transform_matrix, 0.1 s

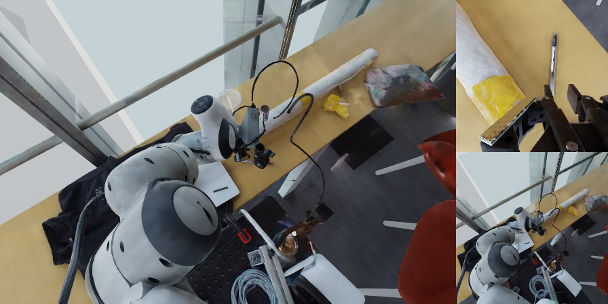R 522 -308 85, -24 -35 -91, -81 59 -1, 26. Camera 231 -21 967, 34 -24 -91, -57 -82 0
matrix: -0.539 -0.807 -0.240 0.522 -0.729 0.590 -0.346 -0.308 0.421 -0.011 -0.907 0.085; gripper: 0.026

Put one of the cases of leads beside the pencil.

matrix: -0.397 -0.897 -0.197 0.543 -0.797 0.443 -0.410 -0.279 0.455 -0.006 -0.890 0.089
